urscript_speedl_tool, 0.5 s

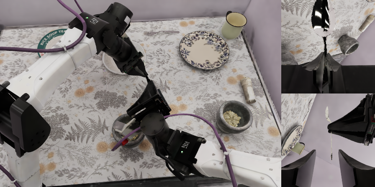R 36 563 315, -29 29 91, -48 -87 12, 43. L 8 570 384, 47 86 19, 76 -51 40, 6. Camera 746, 0 88 47, 100 0 0

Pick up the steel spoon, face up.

speedl(in_tool([0.000, 0.001, 0.002, 0.00, -0.01, 0.01]), a=5) # right
rq_move(138) # right
speedl(in_tool([0.001, 0.000, 0.000, 0.00, 0.00, 0.00]), a=5) # left
rq_move(255) # left
